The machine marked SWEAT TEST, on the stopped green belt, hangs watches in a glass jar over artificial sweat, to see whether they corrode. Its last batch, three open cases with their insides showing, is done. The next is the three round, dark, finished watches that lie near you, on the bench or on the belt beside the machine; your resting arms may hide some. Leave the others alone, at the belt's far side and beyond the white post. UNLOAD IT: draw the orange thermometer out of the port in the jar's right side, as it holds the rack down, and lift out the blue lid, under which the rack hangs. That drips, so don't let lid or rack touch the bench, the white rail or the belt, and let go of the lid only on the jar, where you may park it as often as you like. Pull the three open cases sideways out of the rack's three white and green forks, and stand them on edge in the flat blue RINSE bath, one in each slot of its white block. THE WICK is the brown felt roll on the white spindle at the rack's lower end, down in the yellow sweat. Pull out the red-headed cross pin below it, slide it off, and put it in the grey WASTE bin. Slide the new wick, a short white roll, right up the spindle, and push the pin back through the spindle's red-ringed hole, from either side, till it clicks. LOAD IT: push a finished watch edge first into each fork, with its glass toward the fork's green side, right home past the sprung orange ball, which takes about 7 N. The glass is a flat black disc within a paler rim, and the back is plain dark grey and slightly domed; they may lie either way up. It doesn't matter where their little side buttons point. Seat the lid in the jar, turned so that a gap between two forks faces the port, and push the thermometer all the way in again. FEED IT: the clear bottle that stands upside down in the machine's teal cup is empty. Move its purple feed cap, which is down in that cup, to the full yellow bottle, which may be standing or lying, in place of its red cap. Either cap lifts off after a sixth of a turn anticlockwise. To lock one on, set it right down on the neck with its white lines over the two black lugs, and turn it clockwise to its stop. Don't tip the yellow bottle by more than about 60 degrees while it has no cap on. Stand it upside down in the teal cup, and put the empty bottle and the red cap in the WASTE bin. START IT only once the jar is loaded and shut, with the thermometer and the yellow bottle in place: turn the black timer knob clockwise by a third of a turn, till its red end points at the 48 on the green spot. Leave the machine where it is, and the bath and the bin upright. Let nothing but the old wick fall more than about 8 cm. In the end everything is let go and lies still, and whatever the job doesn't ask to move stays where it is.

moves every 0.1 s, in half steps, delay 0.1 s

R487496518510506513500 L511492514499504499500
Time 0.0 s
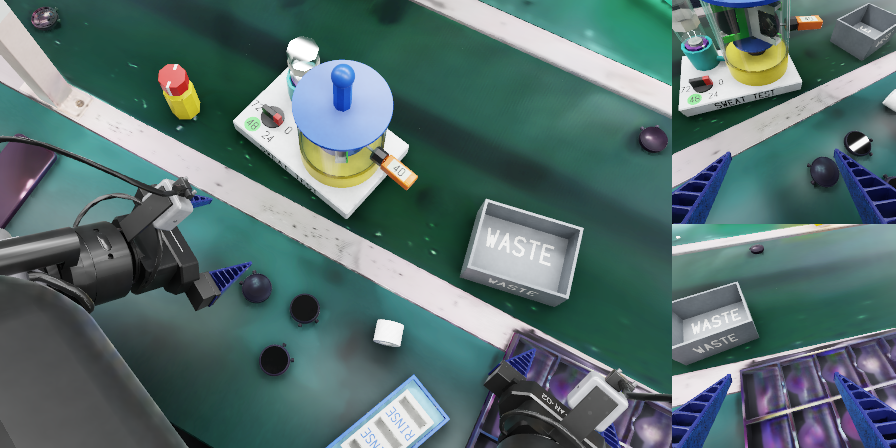C571 R570696264550560562576503435104e489658177 L466695312569559542554497416104e366632248

R472494538517512526500 L521486530494508497500
R448486573526524550486 L543464562494514497486
R430480598534532567486e516504565 L558448580494518497486
R423476610530536574482e546500556 L569430589499516499481
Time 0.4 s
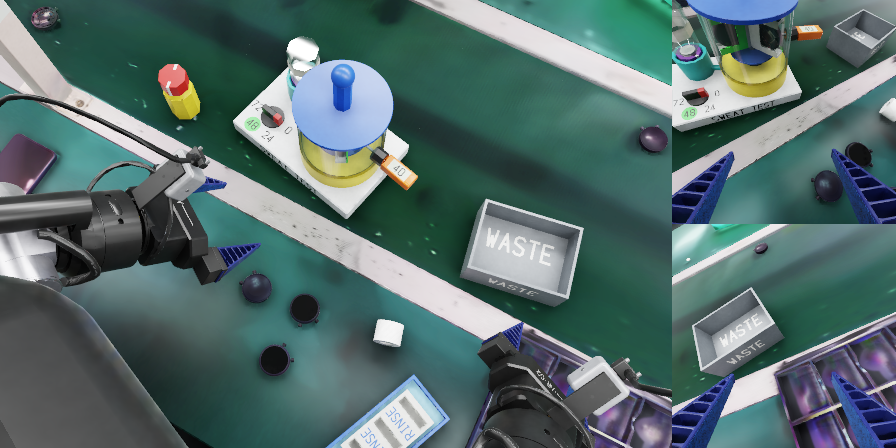C571 R562694274542564565561533428095e489659186 L471691319573560533548491413095e365636263

R422482606520534575489 L566430586499512504488
R454486567512518541484e543494530 L542454552500506503482e531510592
R485496522504502510489e534496492 L515480521503502500487e508500531
R501506496497498500494e530498479 L497504500500500500493e499498501
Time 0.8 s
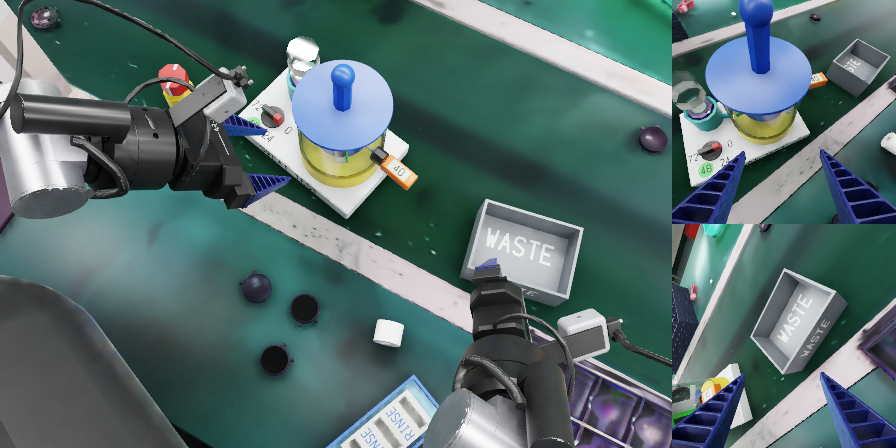C571 R551691291528568567528561426074e497658195 L482680332574561528542490410073e371640288

R464492546499516534500 L525468526500500508500
R464492546501516533500e519492546 L524470524500500508500e537510556
R483490528503504511500e528494506 L521470519e518506524
R506506494e529496481 Le500500500
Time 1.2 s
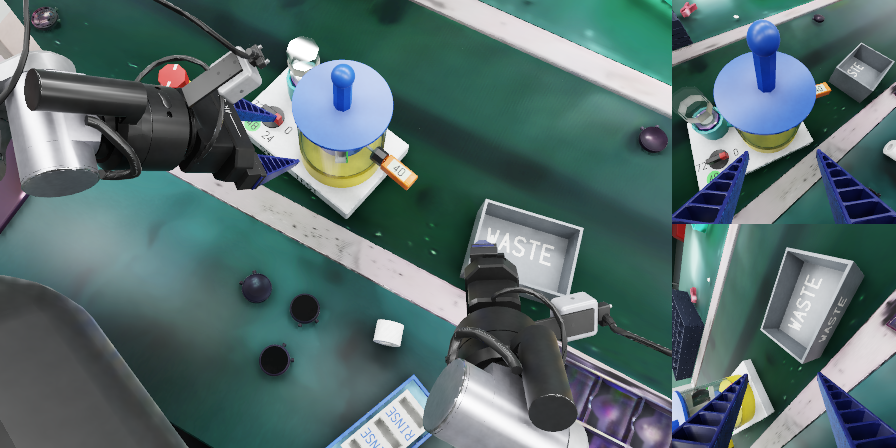C571 R546690296522572566513565425071e501657199 L485676335572563528542492410069e375641296

R465492547502516534500 L525468526500500508500
R465492545502516534489e516490540 L525468526500500508491e543502559
R483492525503502511489e525492506 L519472517504500499491e519500526
R506506494497500497494e527496482 L500504500500500500494e500500500
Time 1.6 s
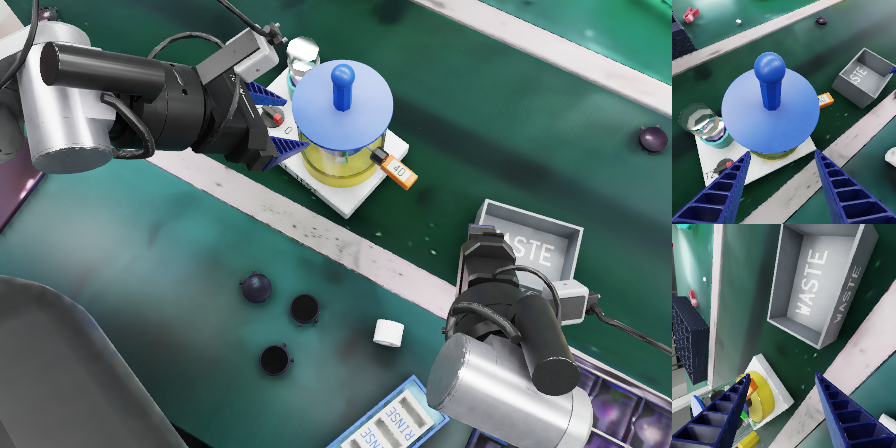C571 R542689302516574565498566425063e505656203 L488672339570565528543493410063e381641303

R462494545494518534500 L521470519501496510500
R464492546494518534500e520482553 L519470520501496510500e547498552
R484490527500504511500e528488515 L518474510e522498523
R506506494e529494484 Le501500501
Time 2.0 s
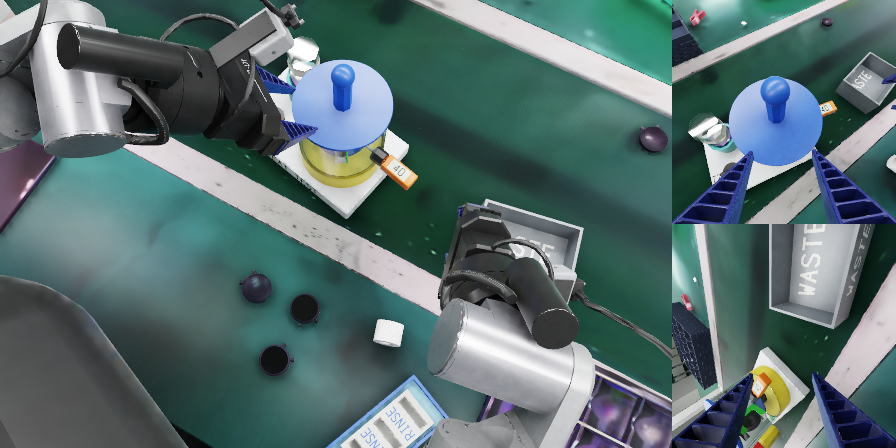C571 R538688307510578562482563424060e509653208 L491668341567568530545495411060e386641309

R464494543494518534500 L519470517501496510500
R465492545494518534491e516476551 L519470517501496510500e551490550
R480492525498504513491e524484516 L518476510e526494525
R477500534485520528494 L506492506500498506500
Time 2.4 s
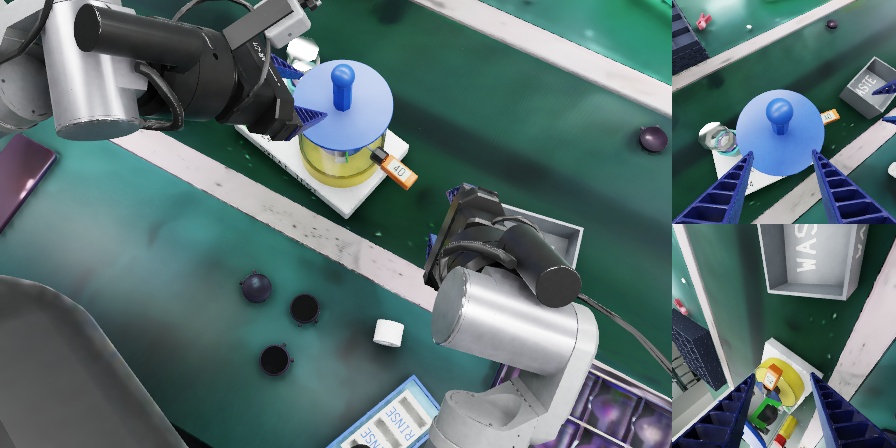C571 R533687313503580559467557425055e513650213 L493664343564570532546498411060e392640315

R468494539488518528500e516468551 L506490506e524494519
R483490522497504508500e524480516 L506492503e511496509
R506508494e526492489 Le503500503
R467494540488518531500 L507490504500498506500
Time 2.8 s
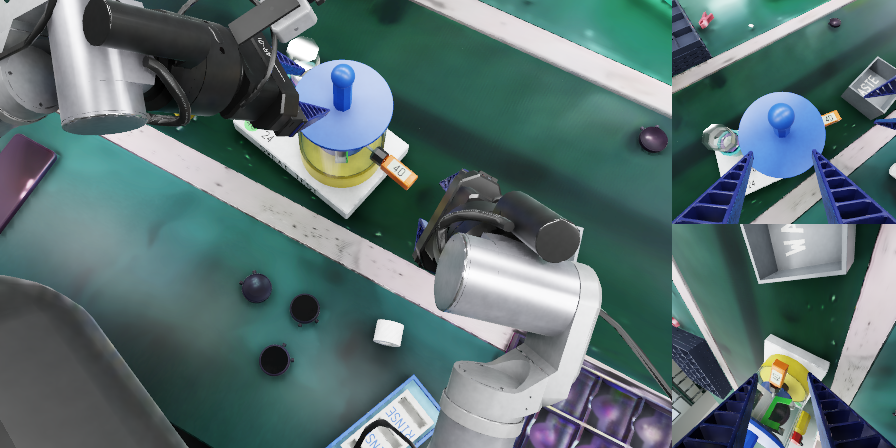C571 R530687317498584555454548425051e517645219 L494662344562571532547499412060e395639317

R459492553482524539500 L507490504
R473490535491510520500e516464540 L506492503e510496507
R487500515491510514500e525470520 L499504499
R493502510493508510500
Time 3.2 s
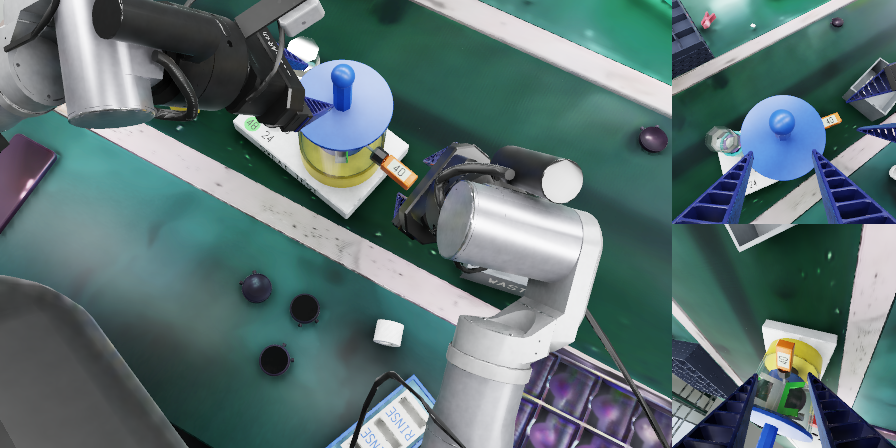C571 R524685325487586549438531428051e519639227 L495661345561572533548500412060e397638319

R496498507
hold
hold
hold
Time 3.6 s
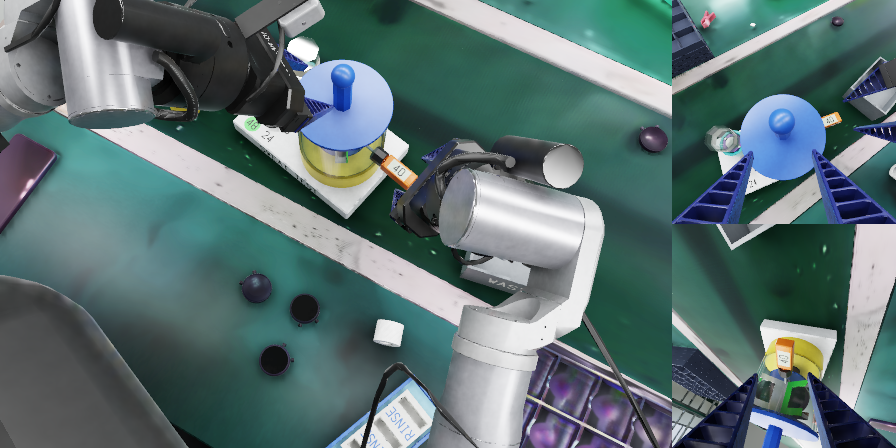C571 R523685326486587547435528429051e521637229 L495661345561572533548500412060e397638319

R494518508497496506494 L515524510500502500488
R494518508497496506494e513486507 L515524510500502500488e507506496
R496526510497498508500 L522534512500500500493
R501520507499498504494e515484505 L520520509501500499490e513508496
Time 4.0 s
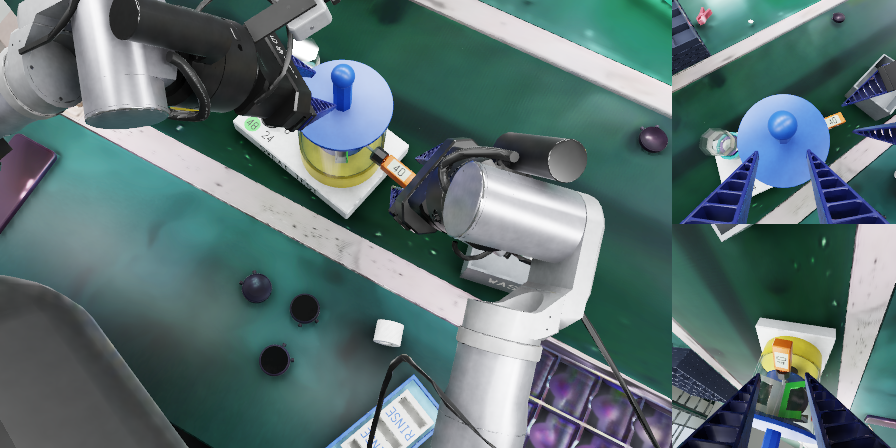C571 R522688327482587546436525428046e522635230 L497665346561573533547500412049e398639318

R499510501499500501494e516490499 L507512502499500501490e507504499
R496524510499500501500 L521520513500500500494
R494522511e504486510 L520522512e514506497
R496512501e511488503 L508512503e504502499
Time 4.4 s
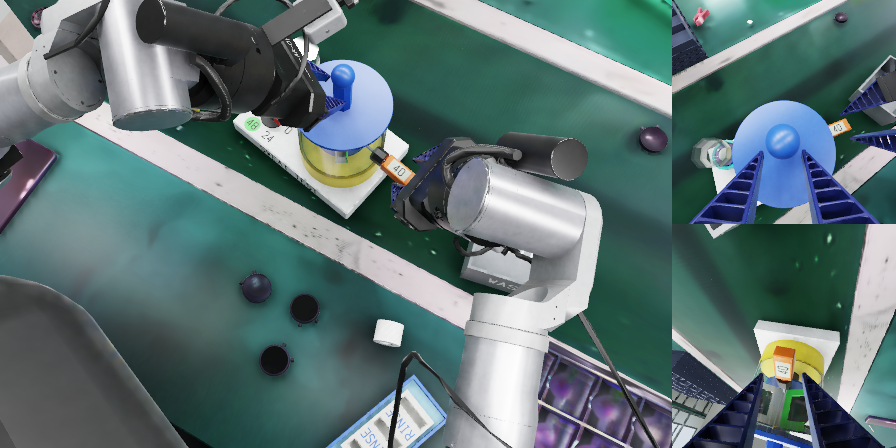C571 R521691329479587546435523427041e523632232 L500669348560573532547500412040e401641317

R501524510500498500500 L521522510
R493532515 L527530513
R493520507e501484513 L514520506e510506496
R497512506 L511510506
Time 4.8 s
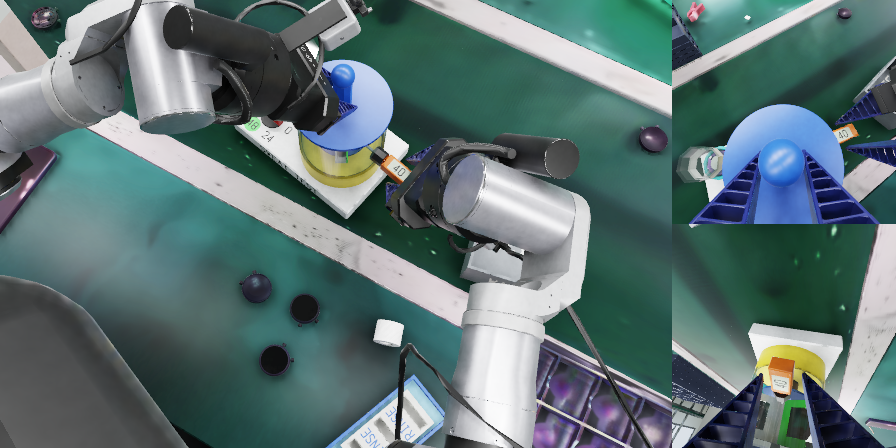C571 R520696331478586546436522427041e523629234 L504674350560573532547500412040e403642317

R504512501497500497460 L508506506501500499460
R497506500497500500460 L504504501500500500460
R499500501500500500474 L501498501500500500474
R499500501500500500478 L501498501500500500479
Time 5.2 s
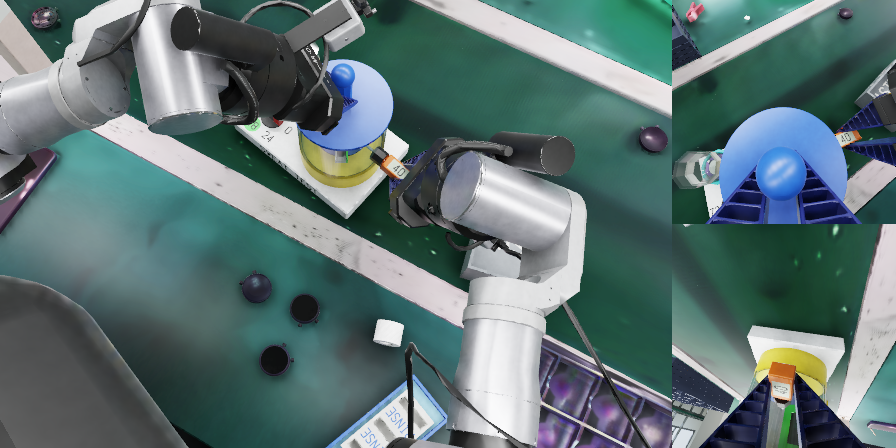C571 R521697332478587545435522427023e524628235 L505675350560573532547500412022e404642317

R497500500500500500478 L501498501501500499479
R497500500500500500478 L501498501501500499479
L501500499
L501500499
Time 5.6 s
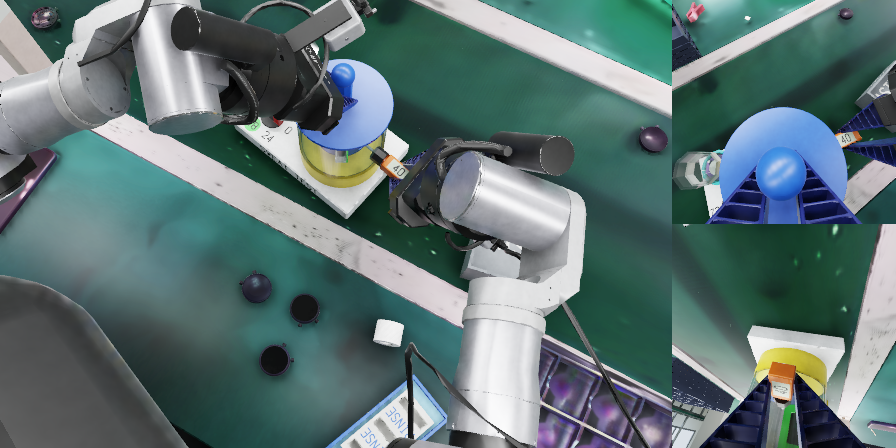C571 R520697332479587545435522427023e524628235 L505675350560573533547500412022e404642317

hold
hold
R504500496
R510500490
R526500478
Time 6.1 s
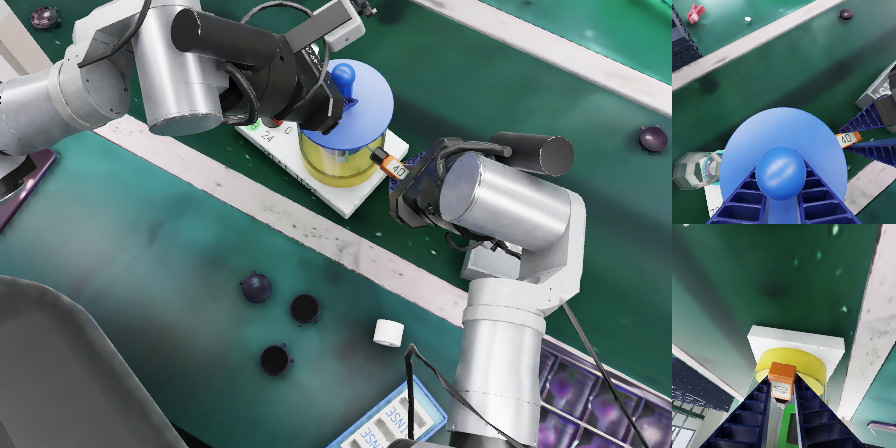C571 R521697331478587545435522427023e524628234 L505675350561572533547500412022e404642316

R537500467
R545500463e537502464
R543500464e537498464
R550504460 L500496500
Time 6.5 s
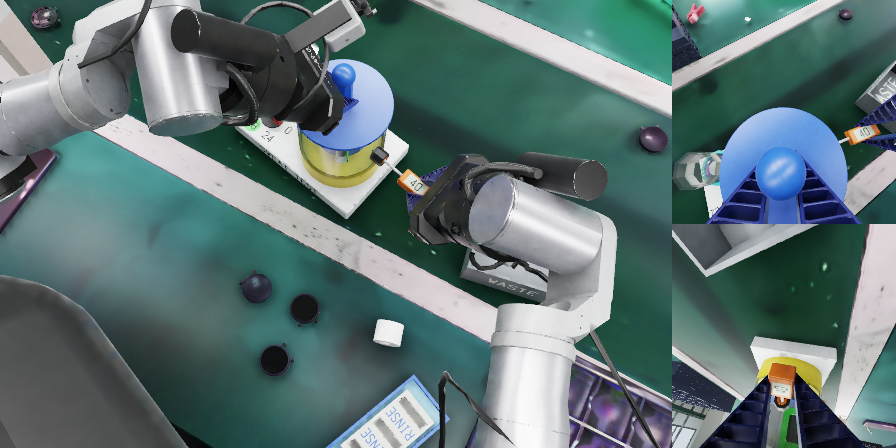C571 R527697325478587545435521427023e529629229 L505675350561572533547500412022e404642317

R549506458 L500492500
R530516465494508500490 L500456500
R507526476490516501490 L500418503
R492532483489518500490 L507392507
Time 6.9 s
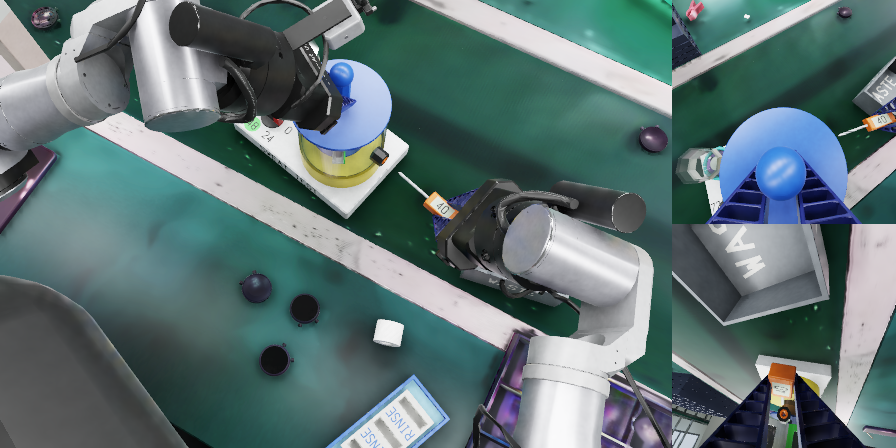C571 R534699318480588543432519429023e533630224 L504671349560574532547500412022e405641318

R492534486487518498490 L506390509
R489532488487516498490 L504390507
R490532487489518497490 L504390507
R493536487490516498490e499504499 L504408507e518436547
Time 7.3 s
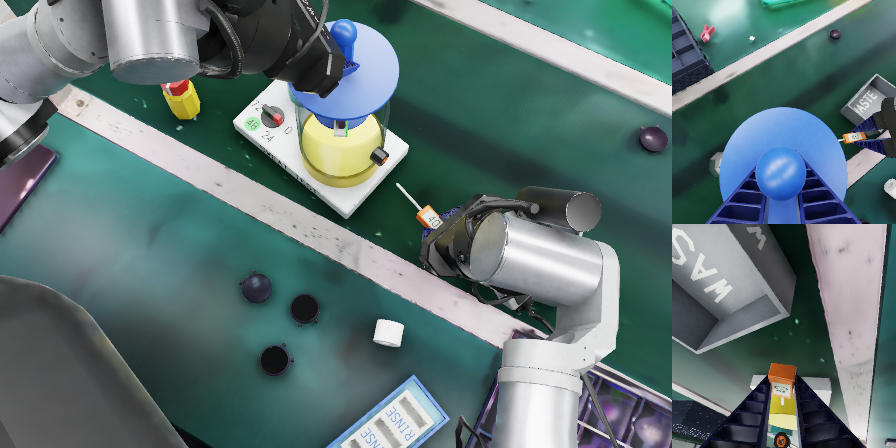C571 R532706315486591538423514437023e531633223 L505651349560574532547500412022e411633326

R493538490493510498490e499500501 L501426507e504434541
R504540493494506497490 L500458506
R506540494 L501480504
R504530496 L500492503e486472514
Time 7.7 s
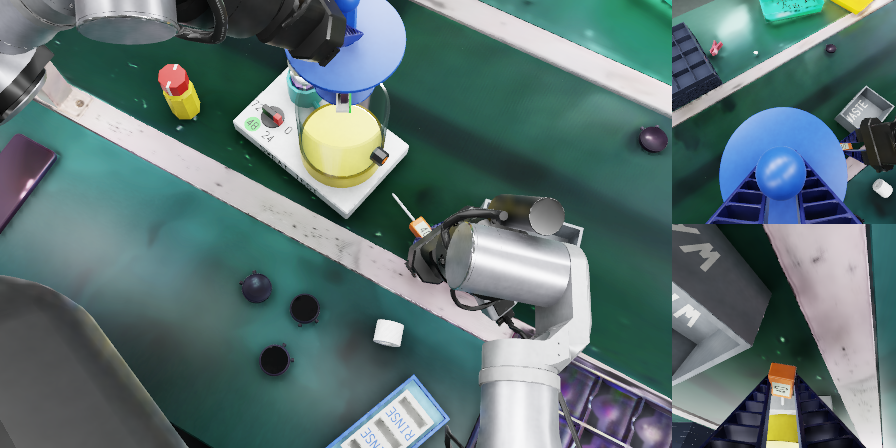C571 R531713314488593535419512442023e530634223 L505639350561573532547500412022e413624333

R506522497 L499494504e481466515
R504512499500500500516 L500494506
R504504499500500500516 L500496503
R504500499500502500514 L501494504
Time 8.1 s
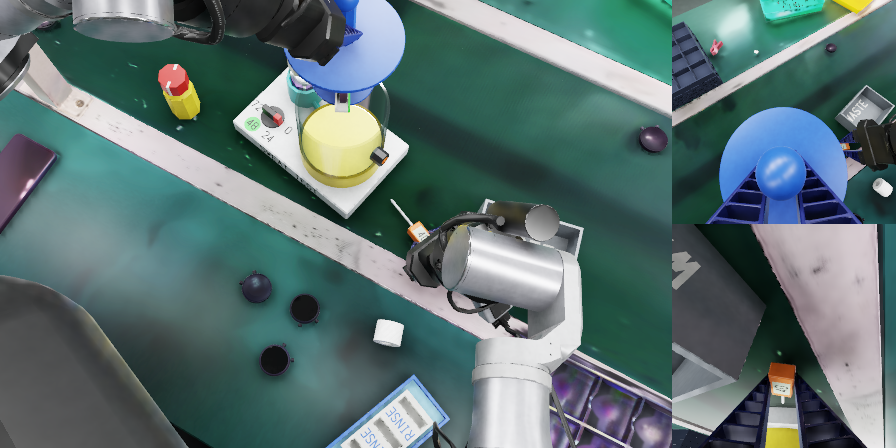C571 R531717314488593535420512442030e528634225 L505639350560573532547500412022e410620334

R507500499 L501496504
R507500499 L500496503
R506500497
hold
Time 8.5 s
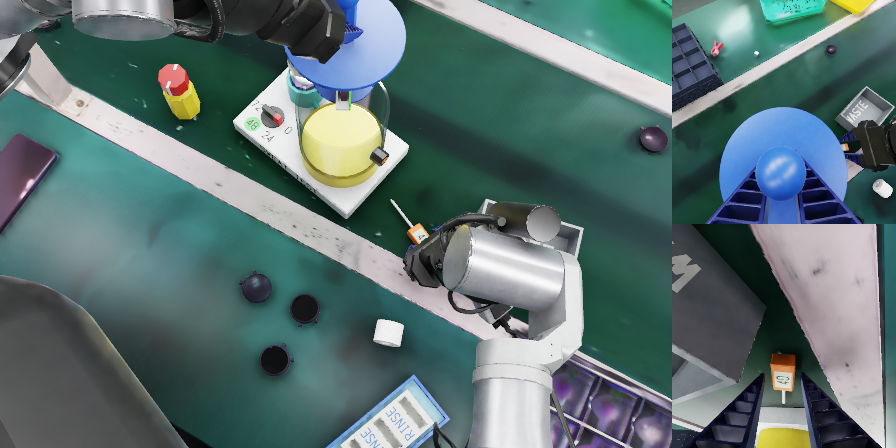C571 R531717314488593535419512442038e528634224 L505639350560573533547500412022e411620334

hold
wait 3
R504470487 L501500496500502500490
R509438475501498501500 L502498493500504500490
R502408468513486510500 L509484458500528497490
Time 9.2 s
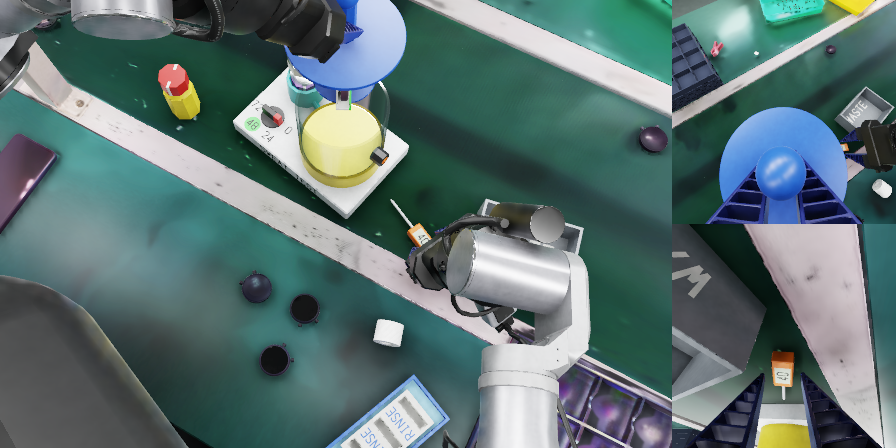C571 R532713311489593534419511443038e531634221 L505639350561573532547500412022e410620334

R488392462521476522500 L517470423502550493490e473482504
R492386455525474526500 L517470408502558487490e468492498
R491386456528474526500 L513480407503558486490
R489386455526474525495 L510494401503558483490
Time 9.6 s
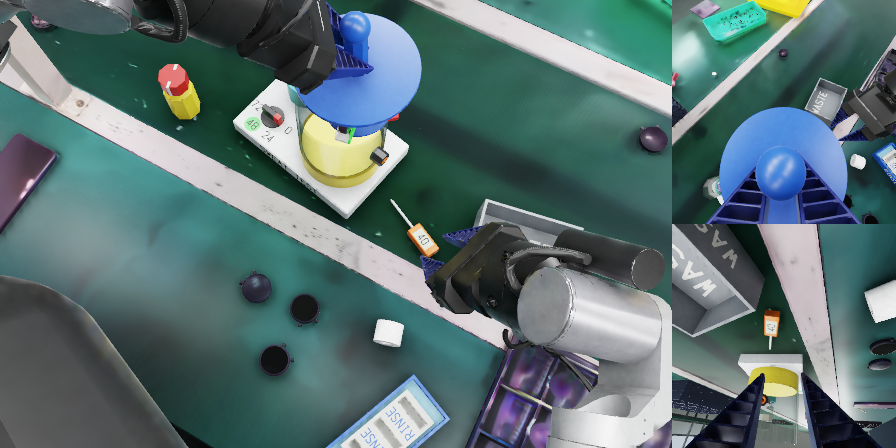C571 R530691303468584544428509431038e540633207 L508634334572568509512500401022e406619334

R489386455526476525495 L510502398506558480490
R492386455526478525495 L508518395506554477490
R494388453526478525500e505498473 L506524394505552476490
R494394459526480522500e503500480 L500536397505548476490
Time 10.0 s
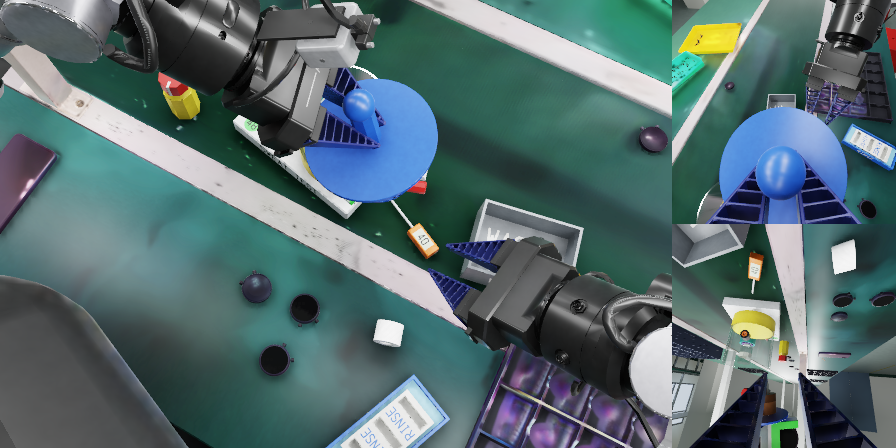C571 R528668293446567550440511421033e544631198 L511635313580557480471507405022e402627329

R492400463525484523500 L500542402505542476490
R498432472515490516500 L497536428502528484490
R500458483510496510500 L497524453499518490490
R499480493504498504500 L499510479500508494490
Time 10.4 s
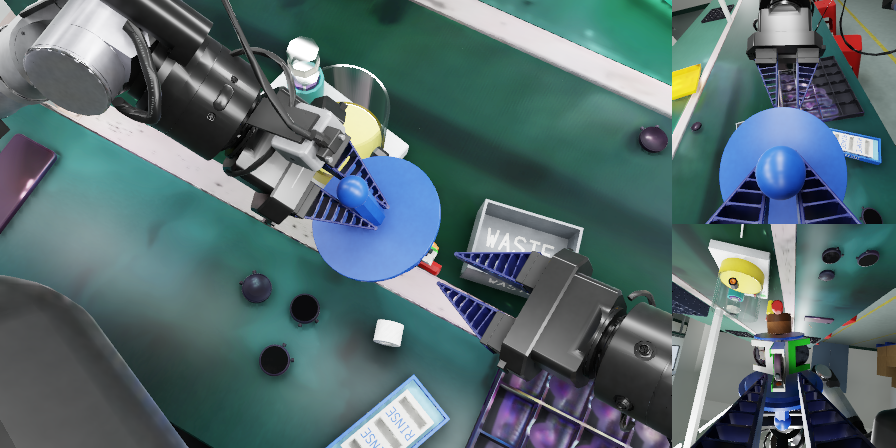C571 R527650286433552553447515417032e545630195 L511642296579547461449517416022e398636321

R500494497 L499506493
hold
hold
hold
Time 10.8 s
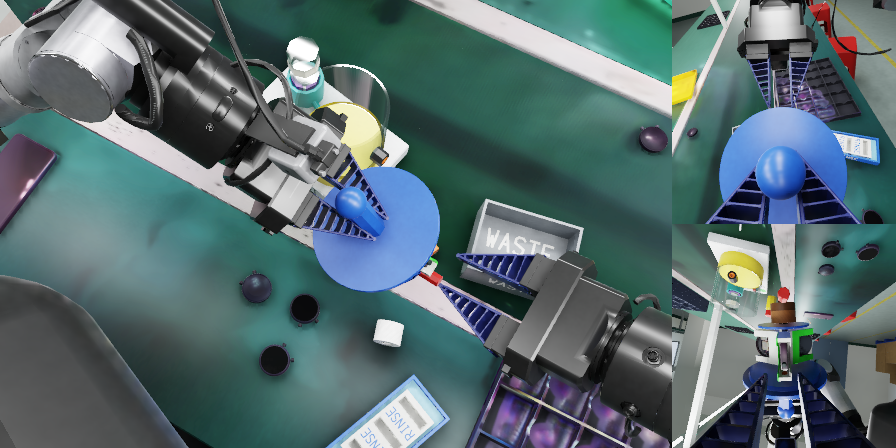C571 R527649286432551553447516417032e545630194 L511643294579546459447517417022e397637320

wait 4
R491506506501500501495
R483512511501500501495
R469522519501500501491
R460526525503500500493
R466522519501500501494
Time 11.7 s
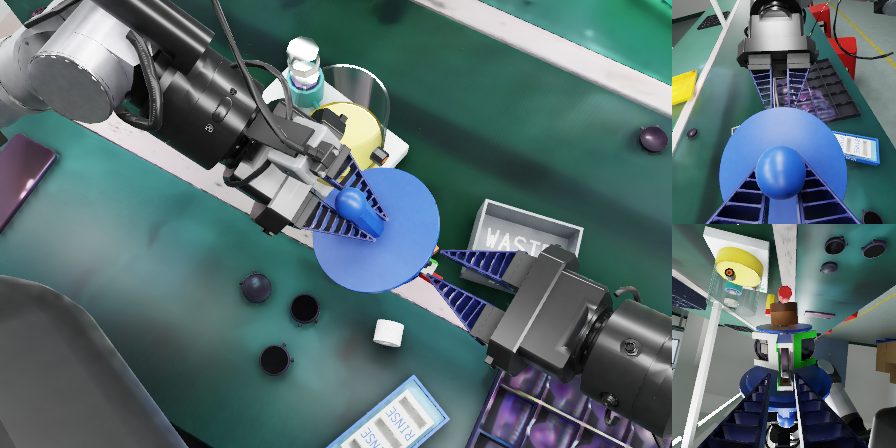C571 R522651288432549554447517417024e543632195 L511643294579545459447517417022e397637320

R479516512
R493508507500500500479
R497504503500500500480
R500502503500500500492
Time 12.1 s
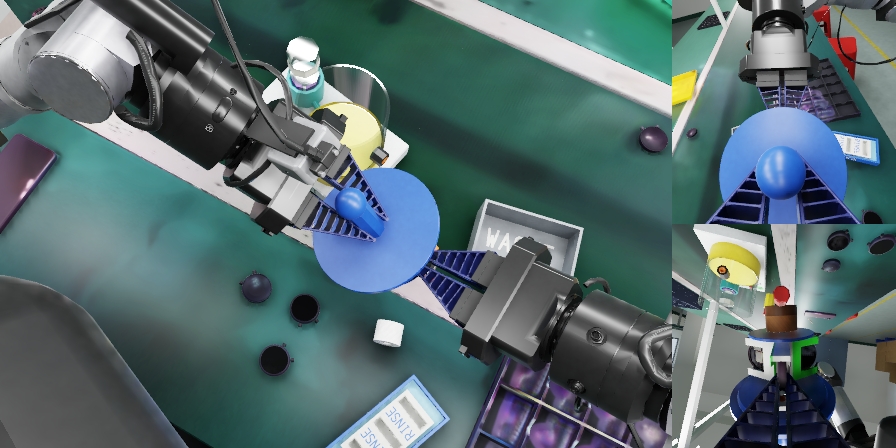C571 R519654291431549554447517417008e541634196 L511643294579545459447517417022e397637320

R499502501500500500493
R500502500500500500493
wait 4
R507498496
R514494492
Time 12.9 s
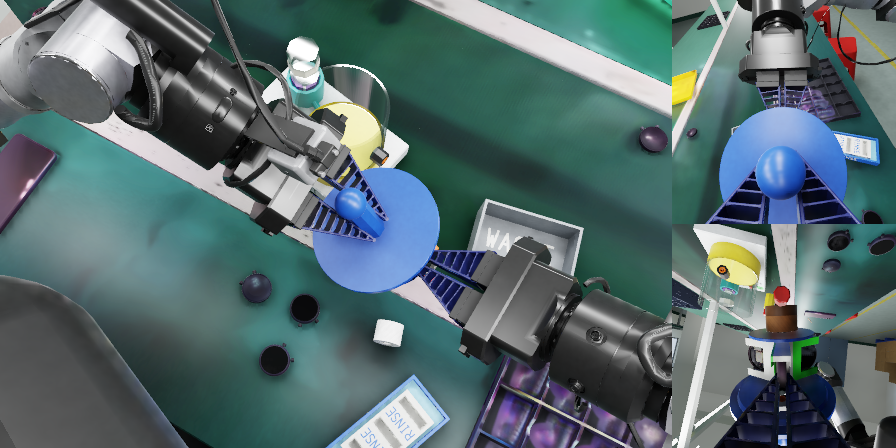C571 R519654291431549553447517417008e541634196 L511643294579545459447517417022e397637320

R532488478
R546482470
R549486464497504497493
R543492461494504497492
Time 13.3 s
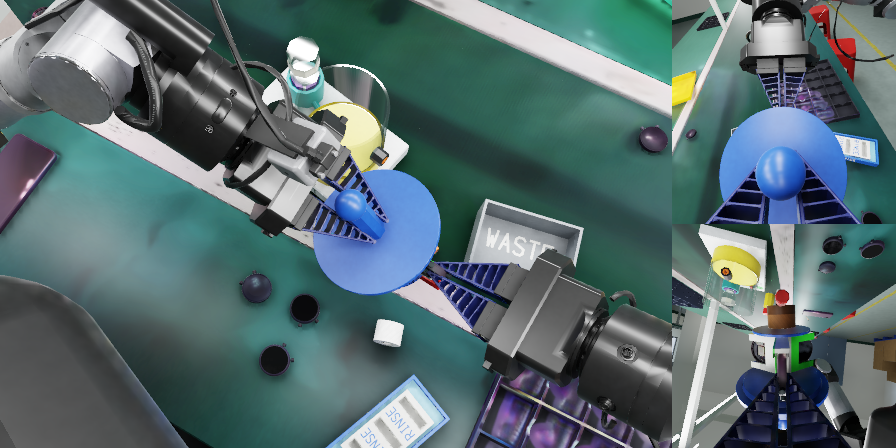C571 R524652286431549553447517417009e543632193 L511643294579545459447517417022e397637319

R509528446482506490492
R484564435471512481492
R462586423465512475492
R455590419464514474492e487498415
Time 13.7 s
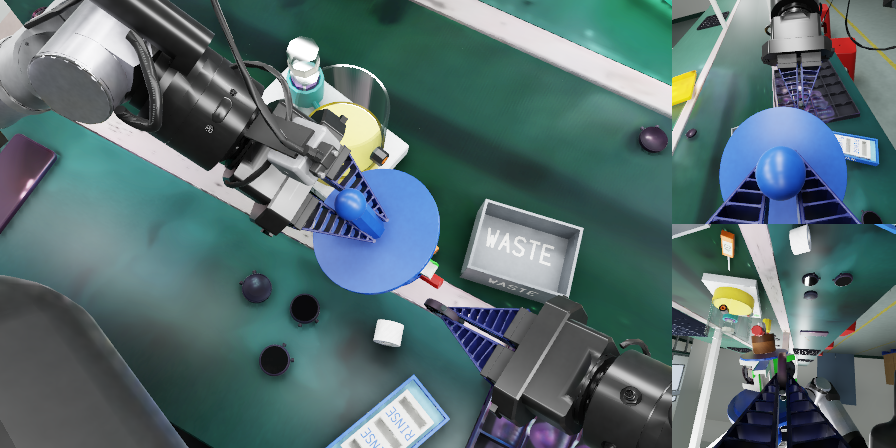C571 R526660275440564549442508419009e543632183 L511643294579545459447517417022e397637320

R452592419465514473492e484494421
R451592417465514473493
R449590418465516473493
R449590418467518471493
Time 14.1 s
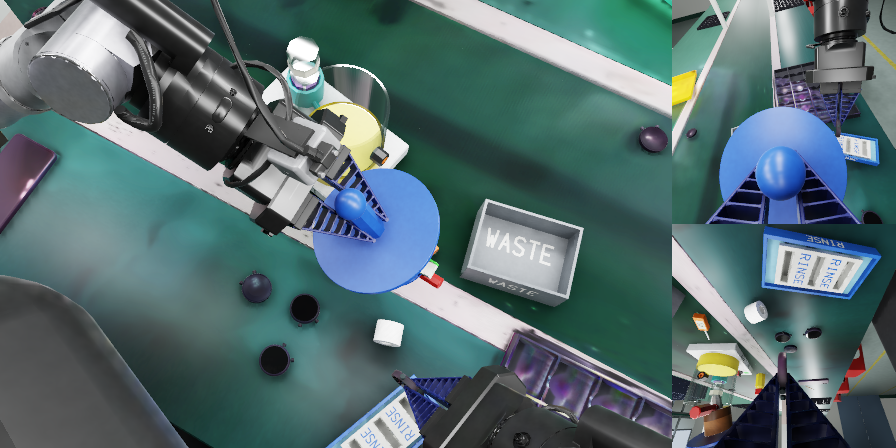C571 R518680258462585535432500426008e540632168 L511643294579545459447517417022e397637320

R452584424471516473493
R452578427474516475493
R463554450482512484493
R468532467489504491493
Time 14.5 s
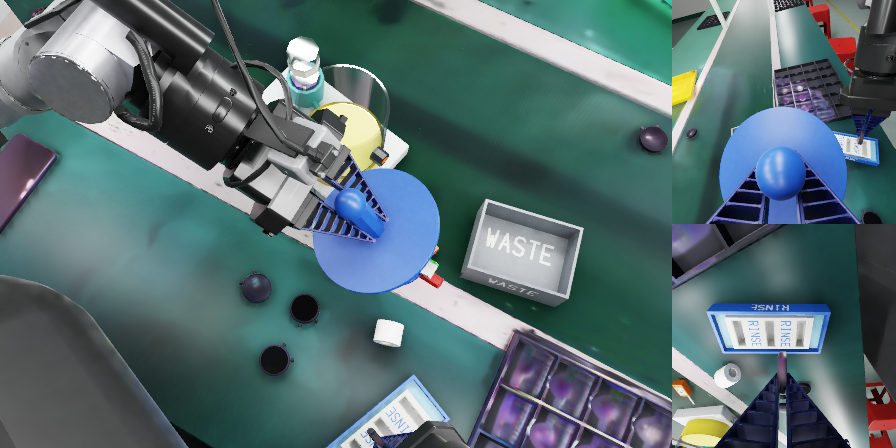C571 R511697244484597520422500437008e535635162 L511643294579545459447517417022e397637320

R489514486494502494493
R492502494
hold
hold
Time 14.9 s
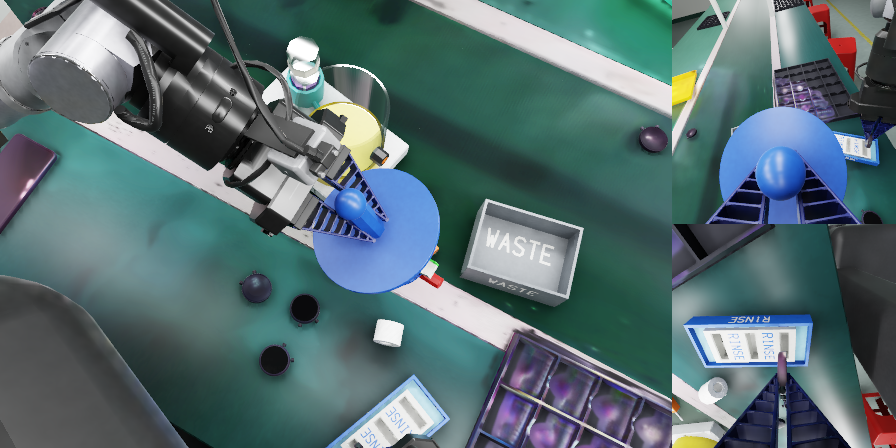C571 R508700241487598517421500438009e532637162 L511643294579545459447517417022e397637320

R500504500
R497508500
R496518499
R496526499
R497530497
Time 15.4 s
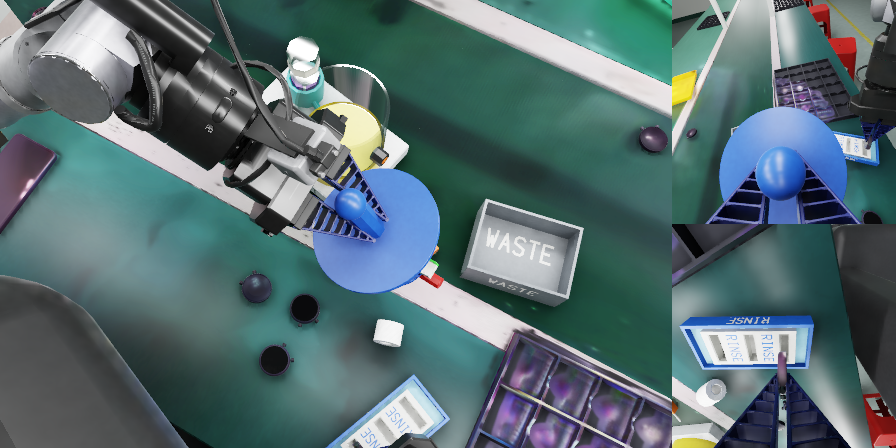C571 R508702241487598517422501438009e531637162 L511643294579545459447517417022e397637320

R497530497
R497526497
R499524499
R500518500
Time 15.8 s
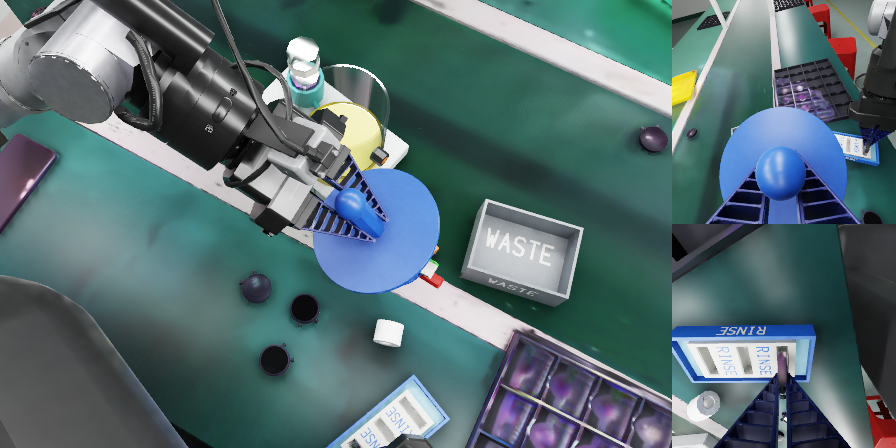C571 R508708241487598517422501438009e530639161 L511643294579545459447517417022e397637320

R500512497
R499504499
hold
hold
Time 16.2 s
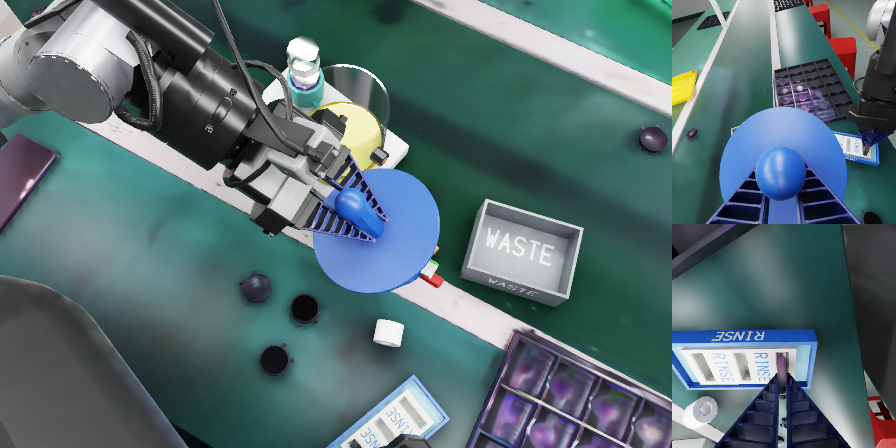C571 R507710241487598517422500438009e529639161 L511643294579545459447517417022e397637320

hold
R501502499500502500516
R501502499500502500516
R500500500500500500513
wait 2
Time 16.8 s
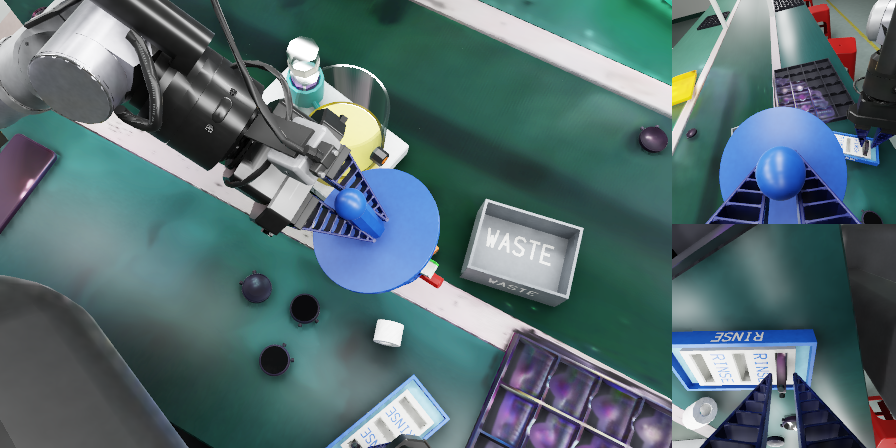C571 R507710241487598517421500438023e529639161 L511643294579545459447517417022e397637320

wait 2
R503490497
R503480494
R509460497 L503502500497498500490
R513446499503502500500 L506506500494496503490
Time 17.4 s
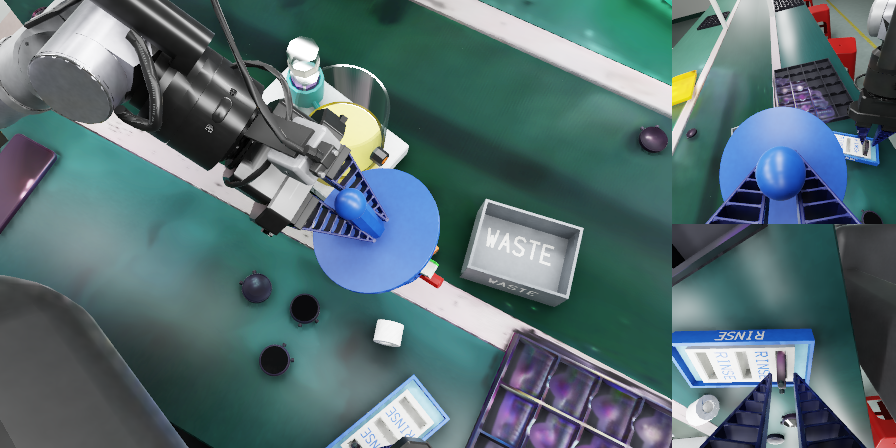C571 R508707240487598517421500438023e530638161 L511643294579545459447517417022e398638319

R539440537516510490500 L531540506467474512490
R560440570527516482500 L554574512444454520490
R568438590534518481500 L562594512430446523490
R568440596533520482500e486524520 L565596512426444521490
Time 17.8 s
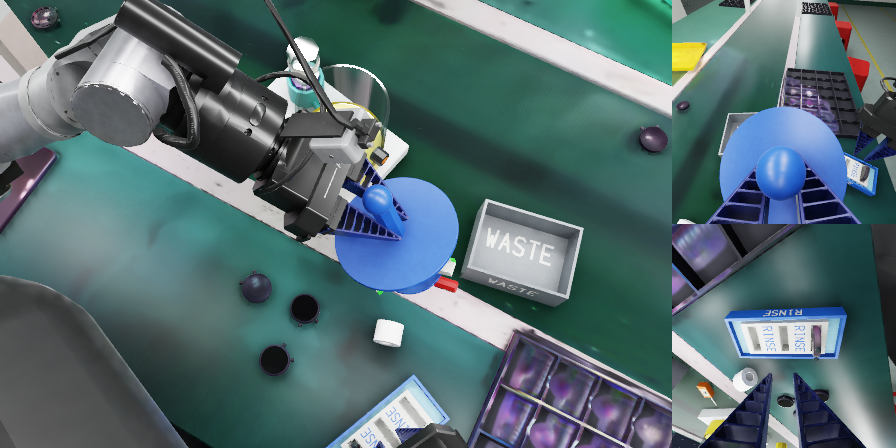C571 R517696249497596529417514446023e532637161 L519652298584543467469488406022e401644313

R569440597536520482505e480532525 L566598511422446520490
R569442595536520482505 L566598511422448517490
R566448583531520484500 L562594512426450513490
R561450583531518486500 L556588509429454513490
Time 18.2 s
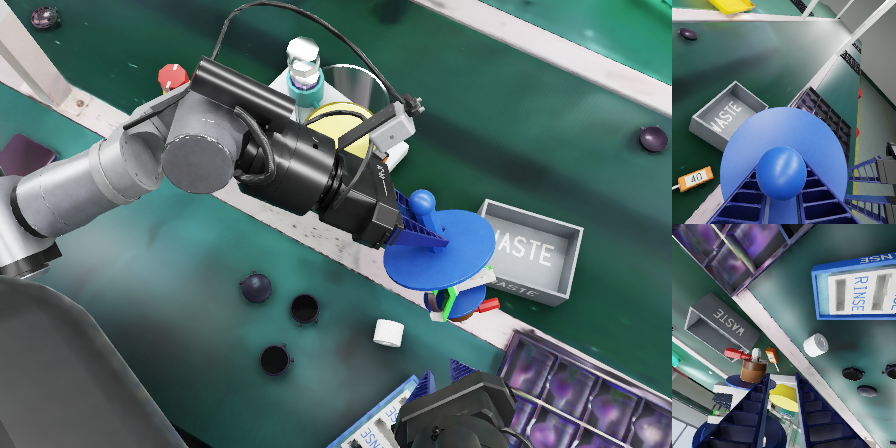C571 R531684268515585551414536465028e529641165 L533671302590539480510437423022e410655298

R543464559523512492500 L538564505449468508490
R528478537513508496500e484518518 L525538506470480504490e511500500
R514490517506504497500e487514513 L513516502484492501490e498496518
R504498504 L504504493
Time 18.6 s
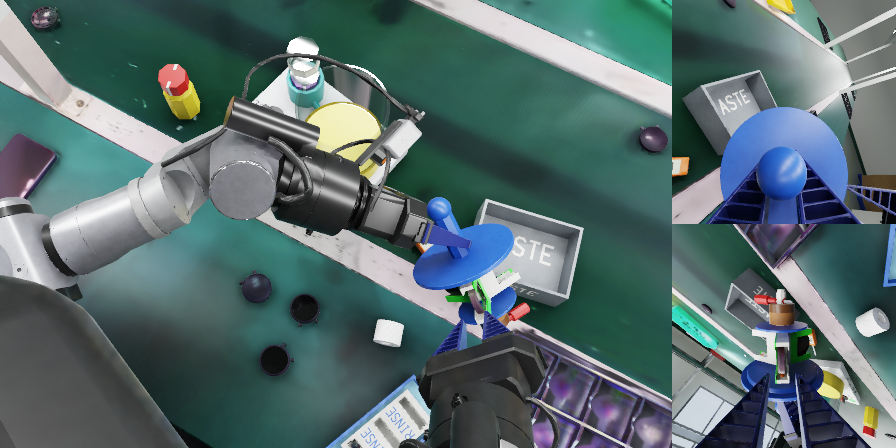C571 R539677279524576561414545477028e527645170 L540683304592538487527418450022e415658290

L502498493
L500498494
L502498493
L502498493
L500498494
L501498496
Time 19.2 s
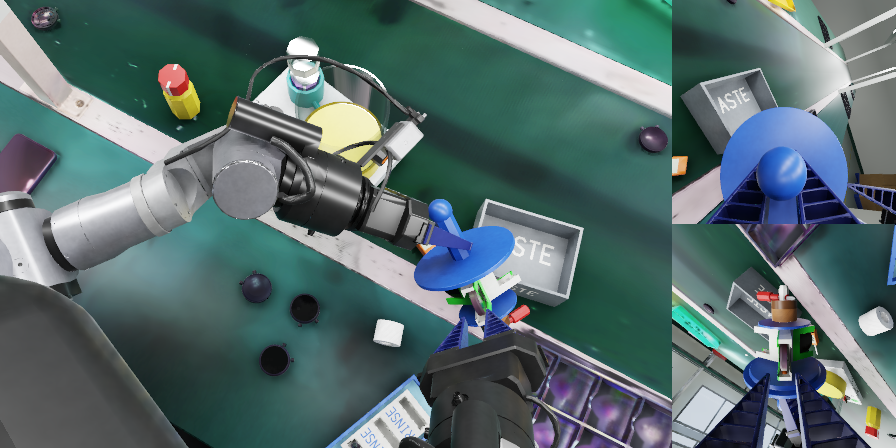C571 R539677279524575561414546478028e526645170 L540683303591538486527417451022e415657291

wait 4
R501508507
R504516513
R505530523499500501493
R508540531499502501493
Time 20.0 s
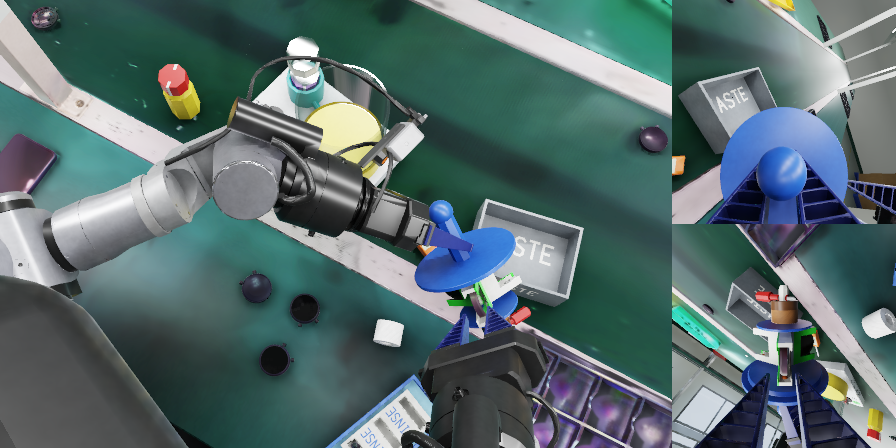C571 R540679281524575561414546478027e526646171 L540683303591538486527417451022e415657291

R505534526499502501494
R503524517
R501510510500500500479
R499502504501500501480
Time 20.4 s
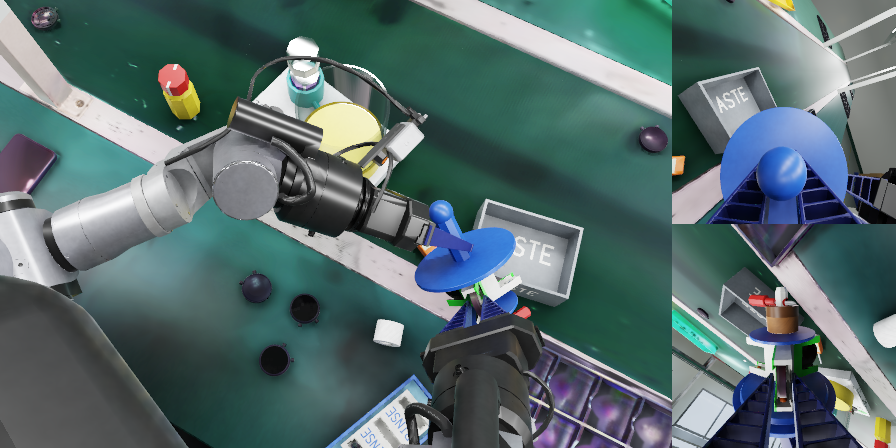C571 R542685285525576560413545479014e525647175 L540683303591538486527417451022e415657291

R499498501501500501493
R497500500500498500493
R497500500500498500493
hold
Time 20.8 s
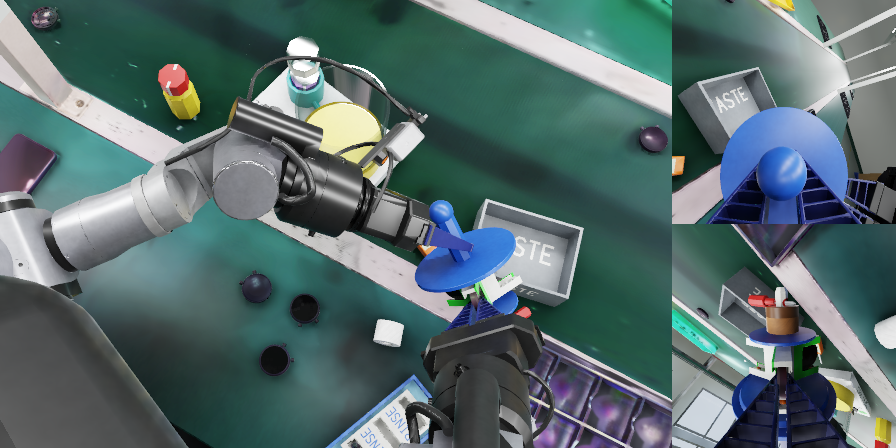C571 R542685285524576561413545479008e525647175 L540683303591538486527417451022e416657291

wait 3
R497492494
R495486489
R491472476
R489460466 L497502503
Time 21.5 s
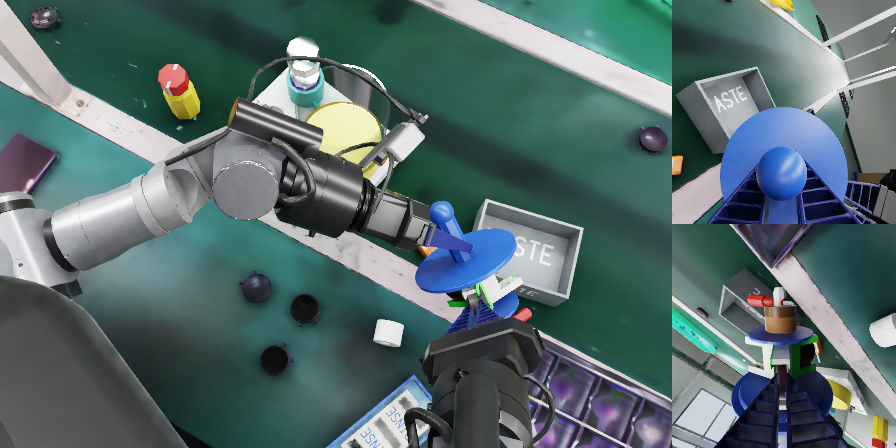C571 R541684283524576560413545478008e525647173 L540682303592538485526417451022e416657291

R485462459499500501493 L497502503
R484468454496498501493
R466508439480488508493
R449544424466480514493e509488489
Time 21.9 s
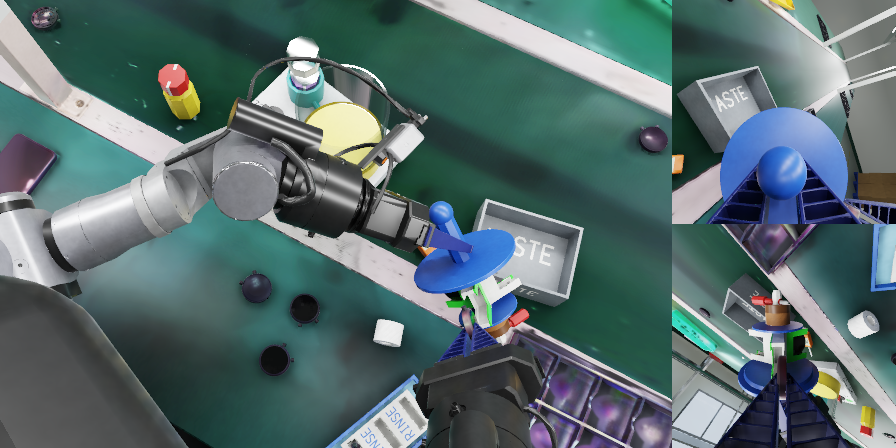C571 R537678274521579558413542474008e526644168 L540683303591538485527417451022e415657291

R441566418459476518493e507494499
R436572417457476522493
R442572417457476522493
R445568423460476519493
